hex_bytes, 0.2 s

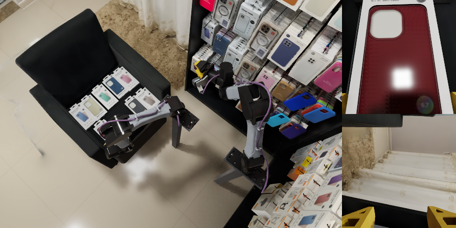R 132 1098 642, -73 28 62, -22 -96 18, 45. L -344 1425 360, -55 67 50, 68 1 73, 85. Camera 1473, 0 94 34, 100 0 0

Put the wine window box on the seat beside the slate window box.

80080080080080080082D8597DB7EF8018008292FB
